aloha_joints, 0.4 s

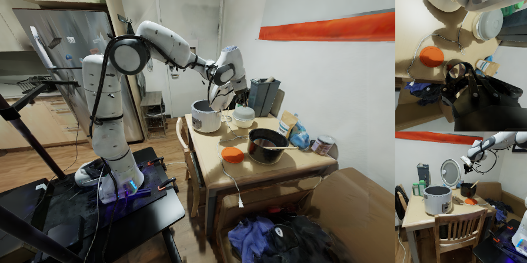R joints -6 12 -3 -104 2 145 73, 726 -103 338, 47 -5 -88, 88 12 46, 0. Camera 65 -611 675, 44 70 -56, 85 -53 0
[-0.100, 0.217, -0.045, -1.809, 0.037, 2.522, 1.277, 0.00]

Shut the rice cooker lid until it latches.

[-0.107, -0.011, 0.057, -1.977, 0.440, 2.446, 1.059, 0.00]
